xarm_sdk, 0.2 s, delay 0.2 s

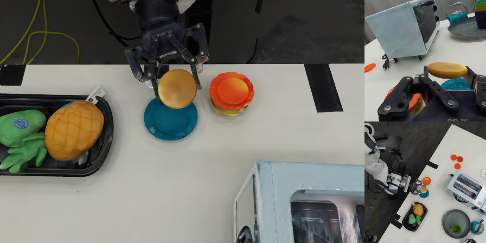R 578 -198 82, 97 2 -24, -4 -96 -27, 64. Camera 873 -268 564, -44 12 -89, 24 97 1
arm.set_servo_cartesian([577.5, -198.1, 82.2, -131.3, -69.0, -49.3])
arm.set_gripper_position(617)

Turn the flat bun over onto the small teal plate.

arm.set_servo_cartesian([583.8, -211.6, 36.1, -180.4, -80.3, -0.5])
arm.set_gripper_position(522)
